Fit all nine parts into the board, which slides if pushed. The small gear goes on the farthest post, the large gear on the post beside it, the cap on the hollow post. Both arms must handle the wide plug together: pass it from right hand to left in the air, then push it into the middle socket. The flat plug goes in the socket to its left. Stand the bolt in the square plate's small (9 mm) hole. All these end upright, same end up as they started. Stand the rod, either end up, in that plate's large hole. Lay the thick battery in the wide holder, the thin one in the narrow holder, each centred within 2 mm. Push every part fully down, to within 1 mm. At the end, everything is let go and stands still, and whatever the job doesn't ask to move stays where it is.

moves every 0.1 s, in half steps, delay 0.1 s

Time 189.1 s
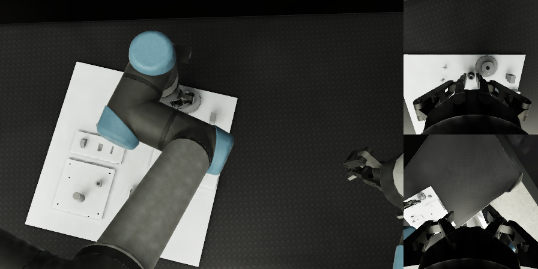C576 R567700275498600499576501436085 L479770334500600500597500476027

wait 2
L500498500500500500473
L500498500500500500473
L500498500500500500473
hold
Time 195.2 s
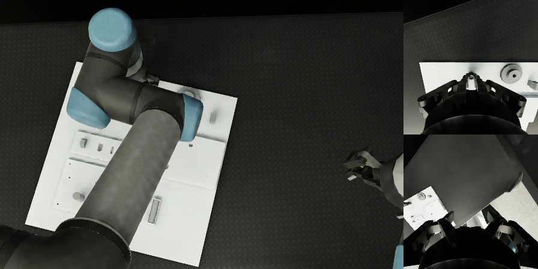C576 R567700275498600499576501436085 L462769344500600500597500476014

L500506500
hold
hold
hold
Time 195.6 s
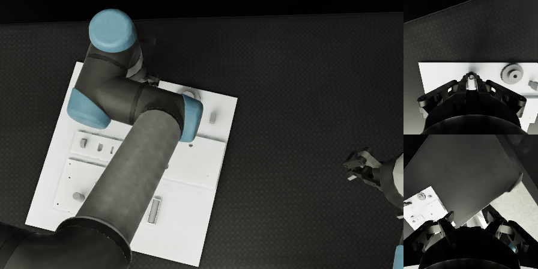C576 R567700275498600499576501436085 L462770344500600500597500476014

hold
L500500500500500500514
L500500500500500500508
L500500500500500500508
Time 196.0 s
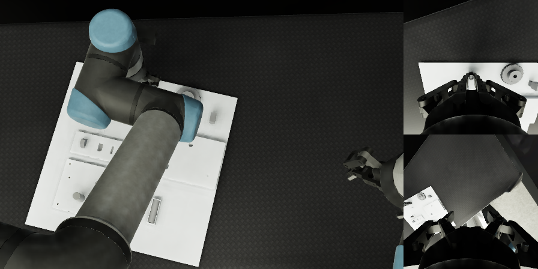C576 R567700275498600499576501436085 L462770344500600500597500476014

L500500500500500500508
hold
hold
hold
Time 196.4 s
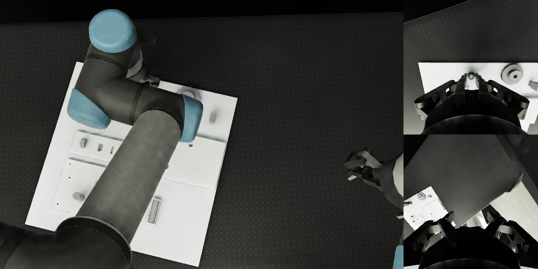C576 R567700275498600499576501436085 L462770344500600500597500476022

hold
L500486500
L500474500
L500462500
L500452502
L516458499500500500523
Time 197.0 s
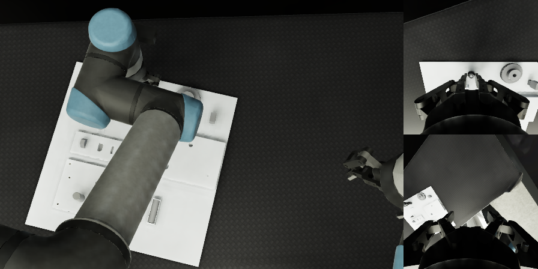C576 R567700275498600499576501436085 L462768343500600500597500476022

L530466497500500500523
L573476488500500500523
L612482480502500500523
L645488472502500500510
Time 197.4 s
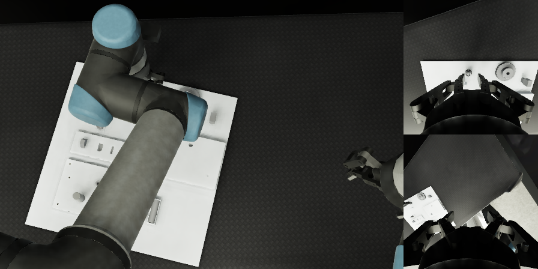C576 R567700275498600499576501436085 L465765343500600499597500476040

L665492467
L645500470
L619504475
L580506483
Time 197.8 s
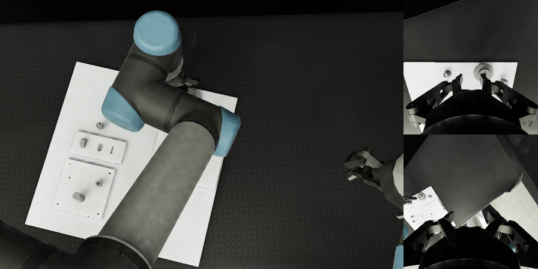C576 R567700275498600499576501436085 L483765339500600500597500476045

L549508490
L525506494
L512504498
L506502499
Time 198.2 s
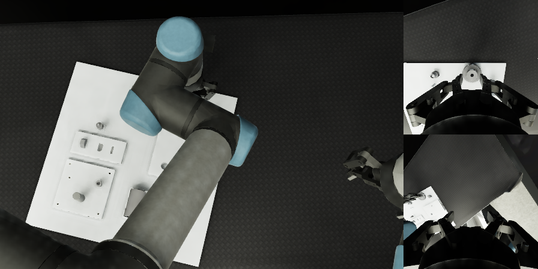C576 R567700275498600499576501436085 L491766338500600500597500476045

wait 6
L498502500
L498504500
L500506500
L500506500
L500508500
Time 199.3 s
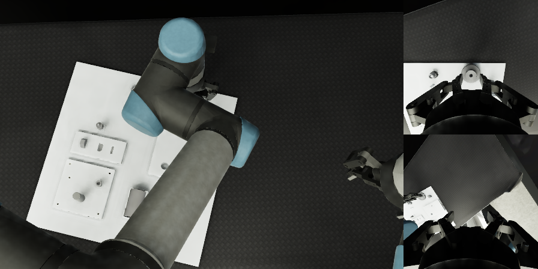C576 R567700275498600499576501436085 L491766338500600500597500476045

L498506500
L498506498
L498506500
L500506500
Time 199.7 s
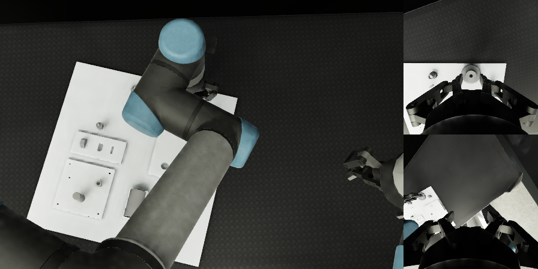C576 R567700275498600499576501436085 L491767337500600500597500476045

L500508500
L500508500
L500508500
L500508500
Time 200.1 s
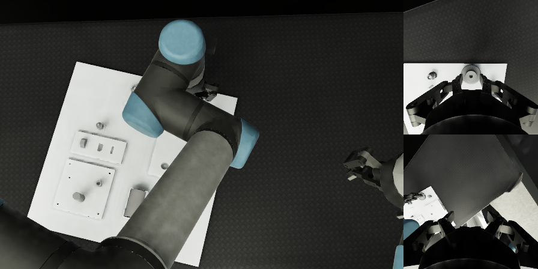C576 R567700275498600499576501436085 L491768337500600500597500476045

L500508500
L500508500
L500508500
L500508500
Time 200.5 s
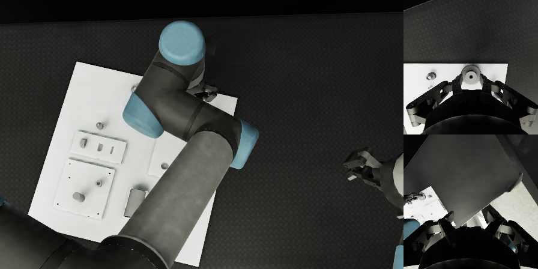C576 R567700275498600499576501436085 L491769337500600500597500476045

L500508500
L500506500
L500504500
hold
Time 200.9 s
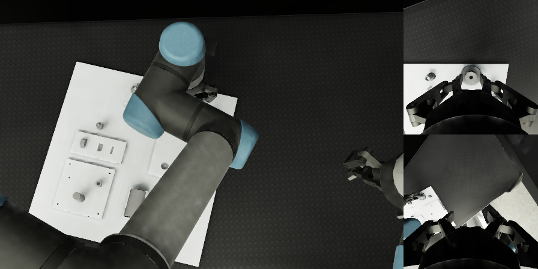C576 R567700275498600499576501436085 L491770337500600500597500476045

hold
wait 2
L500500500500500500460
L500500500500500500460
L500500500500500500460
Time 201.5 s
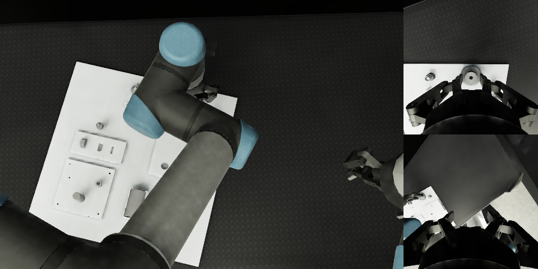C576 R567700275498600499576501436085 L491770337500600500597500476045

hold
L500500500500500500468
L500500500500500500469
L500482500500500500469
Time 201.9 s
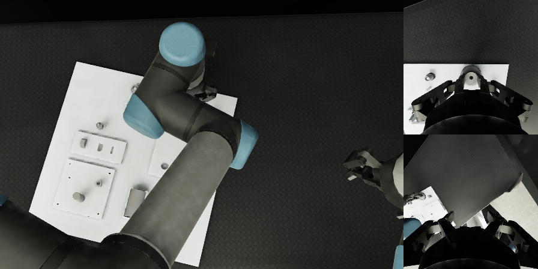C576 R567700275498600499576501436085 L491770337500600500597500476031

L500464500500500500469
L482446499
L465432499
L416442495
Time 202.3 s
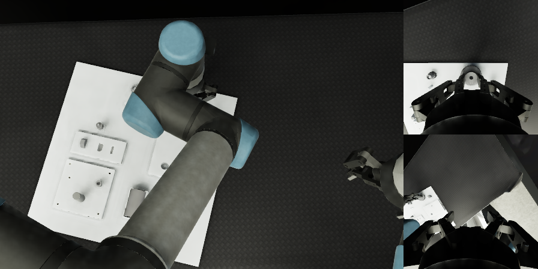C576 R567700275498600499576501436085 L491767337499600500597500476031

L371454494
L332470491
L308482488
L330490489
